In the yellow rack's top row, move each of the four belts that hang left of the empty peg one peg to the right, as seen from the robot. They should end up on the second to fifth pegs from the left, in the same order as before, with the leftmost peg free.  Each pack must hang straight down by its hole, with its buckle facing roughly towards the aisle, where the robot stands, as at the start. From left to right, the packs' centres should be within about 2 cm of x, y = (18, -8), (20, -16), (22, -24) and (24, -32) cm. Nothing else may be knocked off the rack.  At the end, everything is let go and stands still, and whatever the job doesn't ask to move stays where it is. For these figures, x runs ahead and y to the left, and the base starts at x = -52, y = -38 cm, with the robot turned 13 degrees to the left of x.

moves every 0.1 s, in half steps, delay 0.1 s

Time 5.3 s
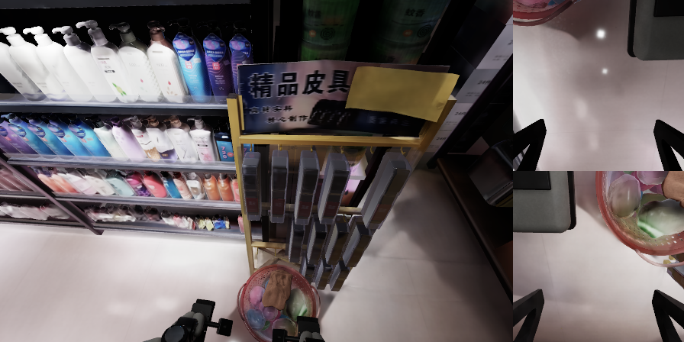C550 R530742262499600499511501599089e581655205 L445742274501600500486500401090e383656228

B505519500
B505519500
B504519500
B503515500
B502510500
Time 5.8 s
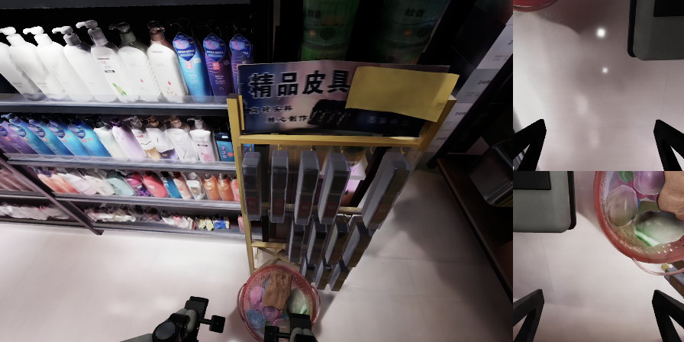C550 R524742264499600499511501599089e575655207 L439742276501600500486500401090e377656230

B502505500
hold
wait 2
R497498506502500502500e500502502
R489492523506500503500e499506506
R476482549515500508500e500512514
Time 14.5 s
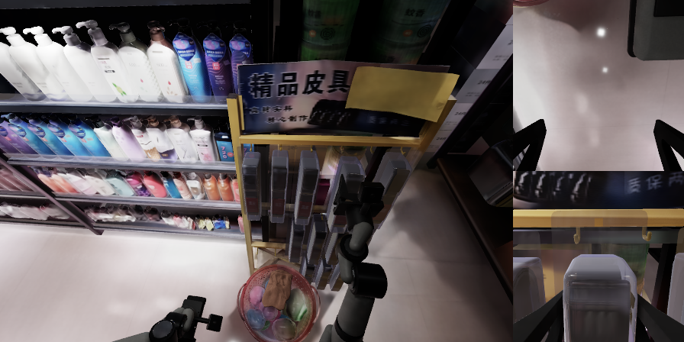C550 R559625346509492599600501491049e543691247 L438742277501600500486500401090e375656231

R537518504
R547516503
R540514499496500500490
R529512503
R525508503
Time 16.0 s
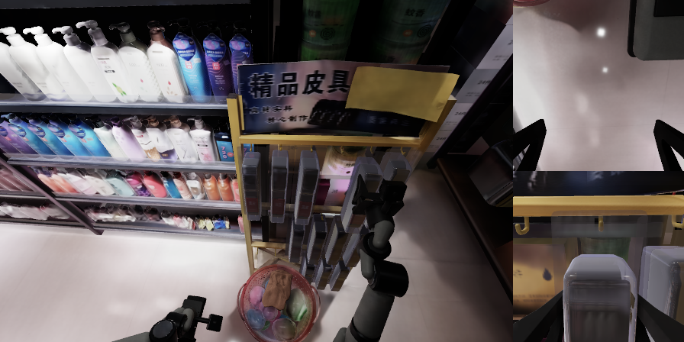C550 R571628348508494600600501492049e548688244 L438742277501600500486500401090e375656231

R504502500
R504502500
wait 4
R501500506500500500506
R501498512
R502498514
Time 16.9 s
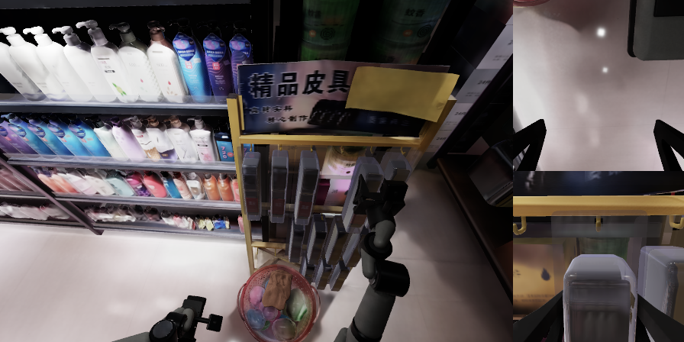C550 R572628349508494600600501492049e548688244 L438742277501600500486500401090e375656231

R498500514
R496506515
R495506513
R495506509
R497504508
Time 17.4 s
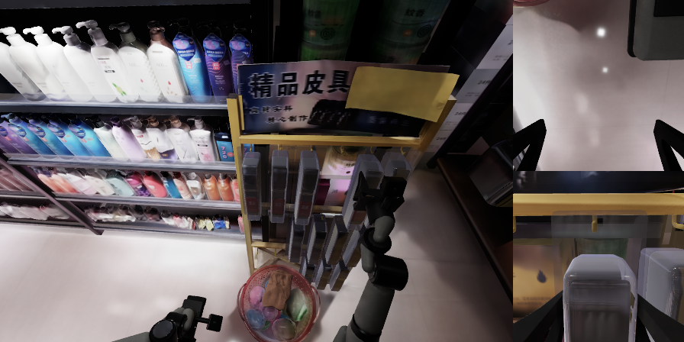C550 R573629351509495599600501491049e548687245 L438742277501600500486500401090e375656231

R495506509
R493508509
R495510509502500500500
R495514509
R495518509502500502500
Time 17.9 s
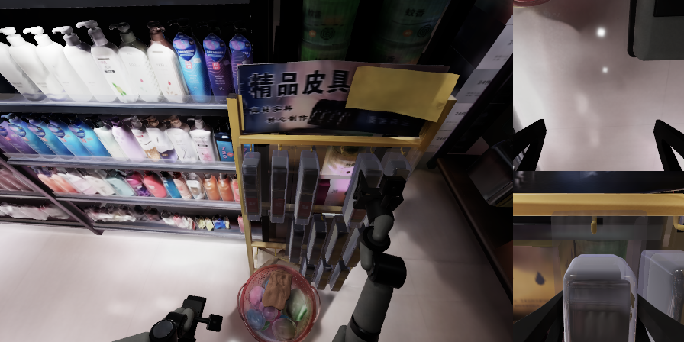C550 R573629353509493599600500491049e548687245 L438742277501600500486500401090e375656231

R497518506
R495514505
R496510502
R496508502
R496508502
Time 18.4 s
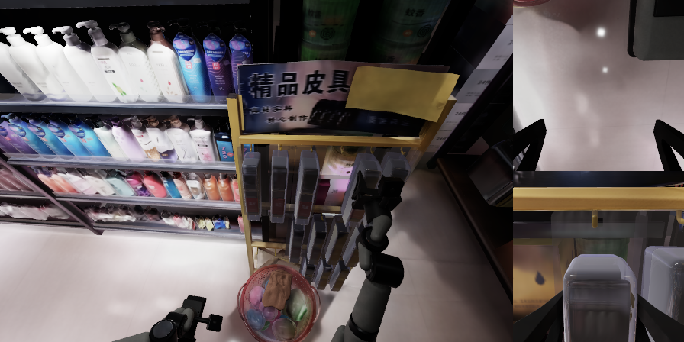C550 R573630353509492599600501491049e547688245 L438742277501600500486500401090e375656231

R496506502
R496504502
hold
hold
hold
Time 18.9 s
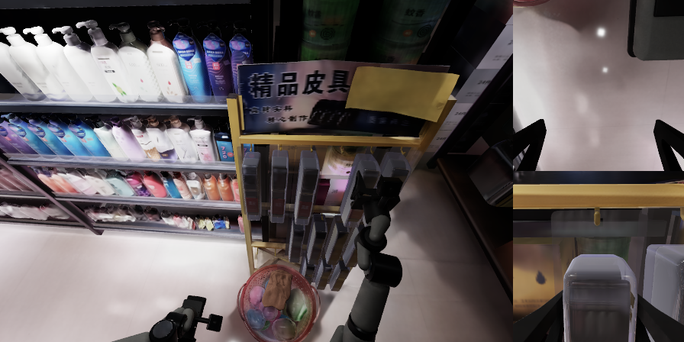C550 R572630353509492599600501491049e547688245 L438742277501600500486500401090e375656231

hold
hold
hold
hold
R500500500500500500516
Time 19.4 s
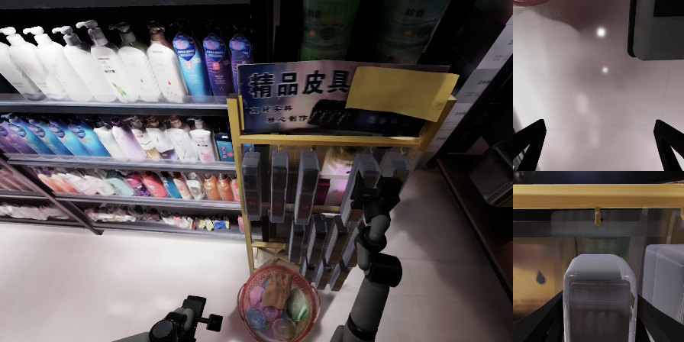C550 R572630354509492599600501491049e547688245 L438742277501600500486500401090e375656231

R500500500500500500516
R500502500500500500511
hold
hold
hold
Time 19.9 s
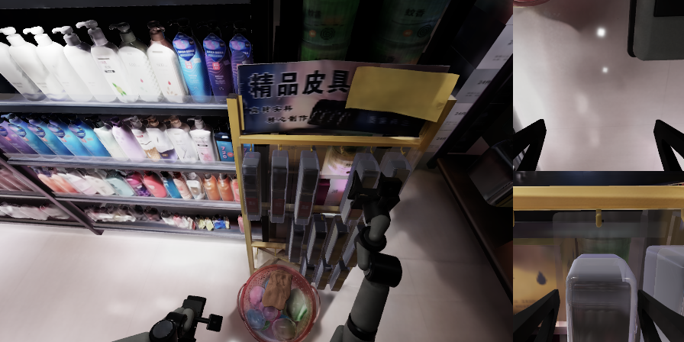C550 R572630353508492599600501492063e547689245 L438742277501600500486500401090e375656231

hold
R500502486
R501502472
R503504453
R509506443
R502506445500502500500
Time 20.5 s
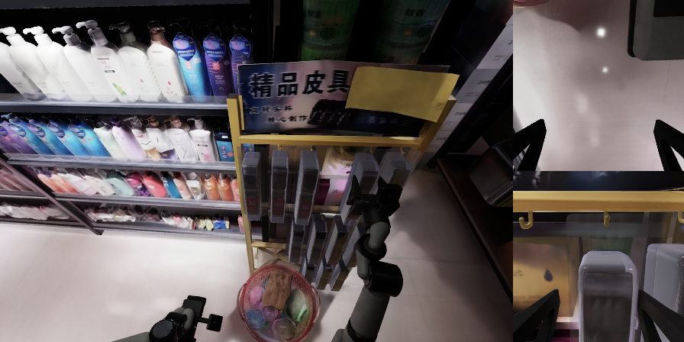C550 R570629347508491599600501492063e547692244 L438742277501600500486500401090e375656231

R492506453502502500500
R464506468502500500511
R447504478500500502511
R451504492500498502507
R446502500
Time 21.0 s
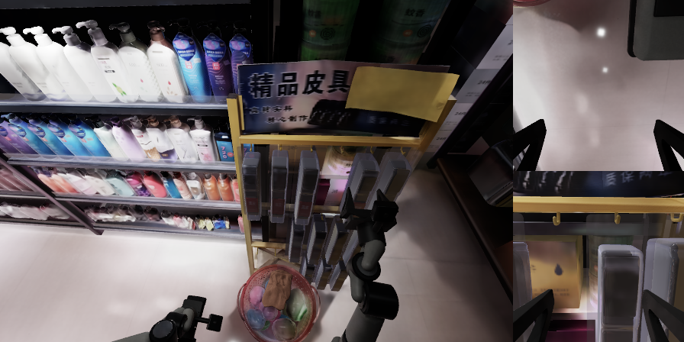C550 R563629338509489599600500491073e545698242 L438742277501600500486500401090e375656231

R442506503
R426502505
R430498504
R438496503
R440496503
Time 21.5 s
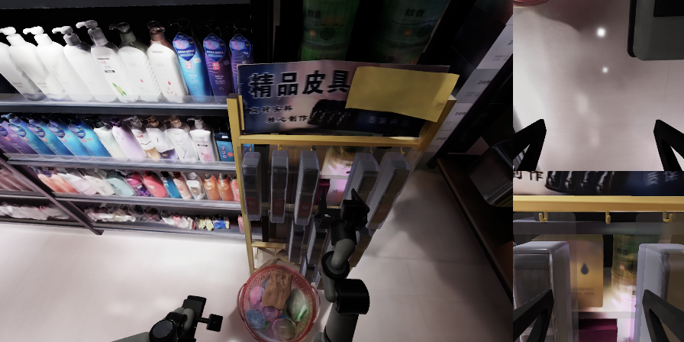C550 R547629339508490599600500492073e538700245 L438742277501600500486500401090e375656231

R462492500e462500517
R470494502e461500515
R468498502
R466500504
R480500502
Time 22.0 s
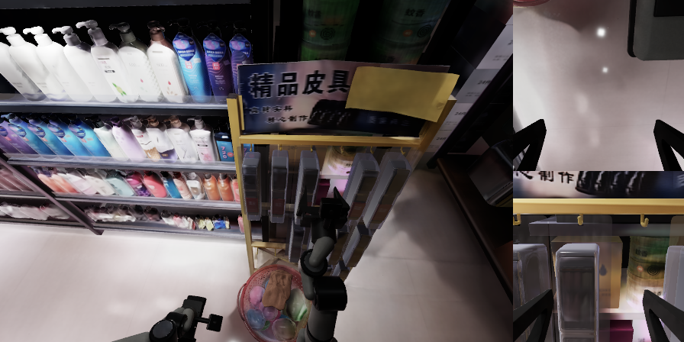C550 R536628340508489599600500492073e530700248 L438742277501600500486500401090e375656231

R484502502e473502507
R486502502e471502507
R488500499
R491506505
R493508507
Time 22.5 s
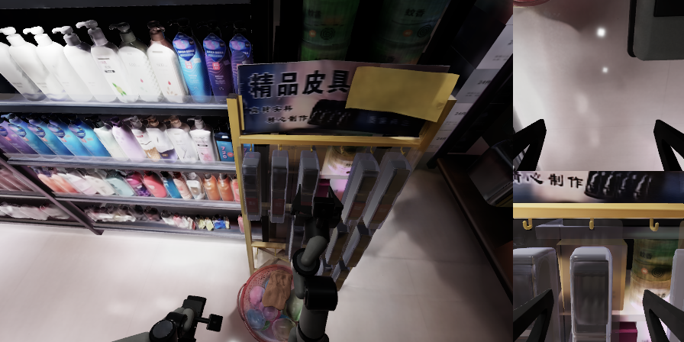C550 R533627340509488599600500491073e525700250 L438742277501600500486500401090e375656231

R489506509
R491508509
R497506508e482500504
R499504506e482500504
R496506504
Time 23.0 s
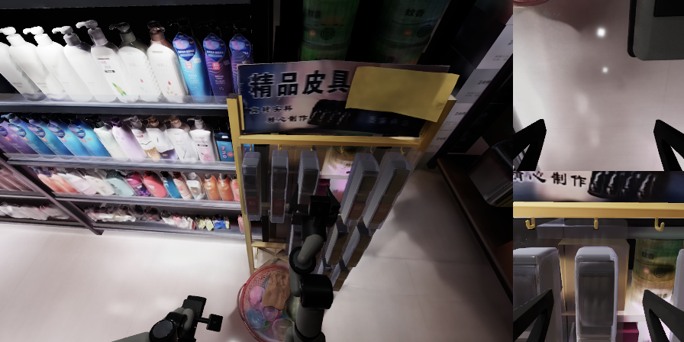C550 R532627341509488599600500491073e523700250 L438742277501600500486500401090e375656231

R496508504
R498508504
R498508504
R500508502
R500506502
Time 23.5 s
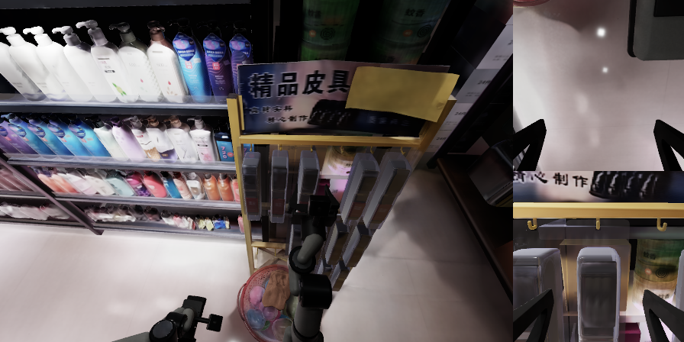C550 R531628341509489599600500491073e522700250 L438742277501600500486500401090e375656231

hold
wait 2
R502502520
R505504540498498500500
R503500530
R504484520
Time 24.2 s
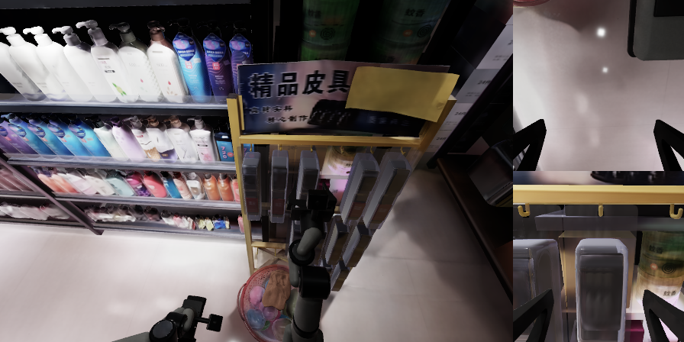C550 R531631347507492599600500493073e522699251 L438742277501600500486500401090e375656231

R509482523
R509490527
R506492519
R505488511504500502500
R507488509
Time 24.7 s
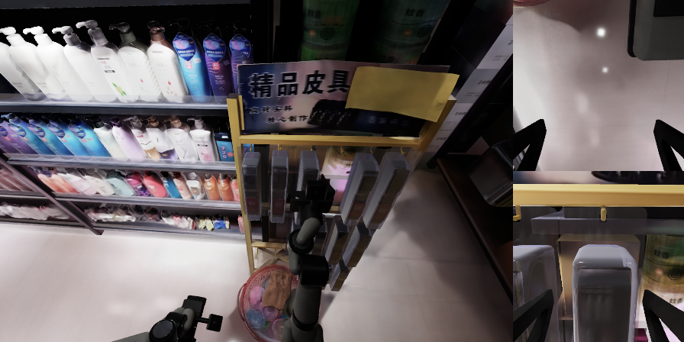C550 R531631353507492599600500493073e522696252 L438742277501600500486500401090e375656231

R509490509
R507490507
R505488507
R507488507
R507490505
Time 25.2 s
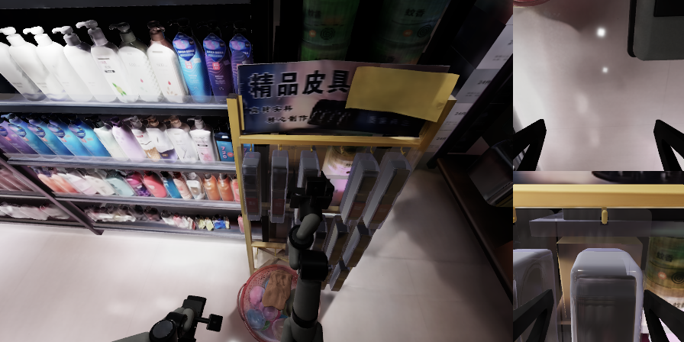C550 R531631356506491599600500494073e522695253 L438742277501600500486500401090e375656231

R508488503
R506488501502500500491
R506488499502500500491
R508490497502502500482
R510492497502502500482
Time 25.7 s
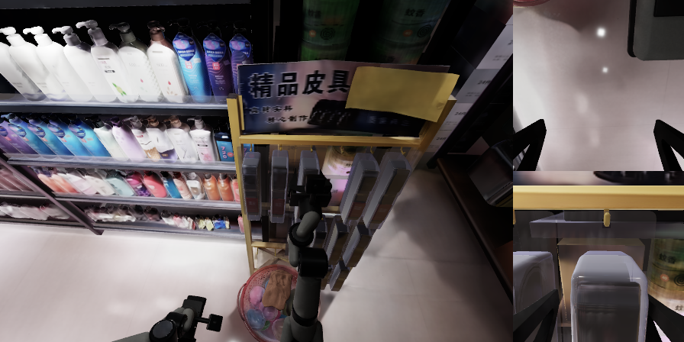C550 R531630357505491599600500495061e522694253 L438742277501600500486500401090e375656231

R508492497502502500482
R506492497502502502482
R506492497502502502491
R506492497502500500491
R502494498502500500491
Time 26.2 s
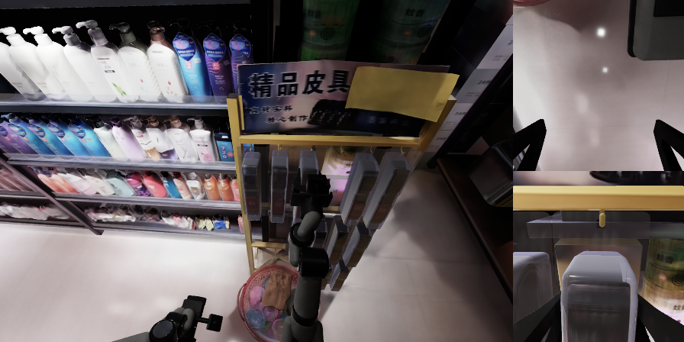C550 R532630357506491599600501494049e522694253 L438742277501600500486500401090e375656231

R500492498
R500494498
R500494498
R500496498
R500496498
R500496498
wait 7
R500498498
R501496494
R501486494
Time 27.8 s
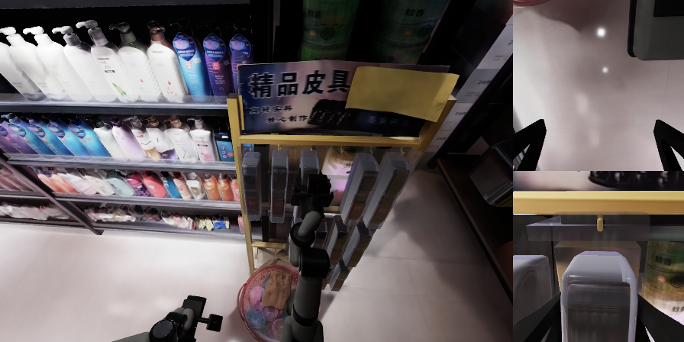C550 R532629356506490599600501494049e522694253 L438742277501600500486500401090e375656231

R500480498
R498480500
R498480500
R497478494
R497478488
